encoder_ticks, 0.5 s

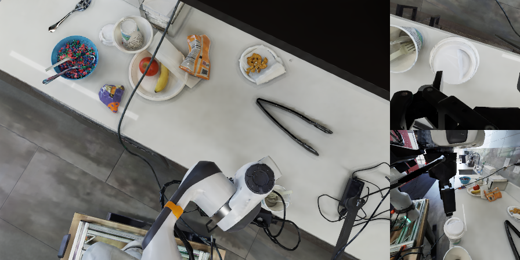R joints -15 -26 -24 -138 -10 114 -34, 319 -275 216, -1 0 -100, -3 100 0, 88. Camera 230 -147 1392, 19 4 -98, 23 -97 1
1883,1757,1780,479,1929,3348,1665,88

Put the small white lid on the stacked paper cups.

1883,1757,1780,478,1929,3354,1665,89
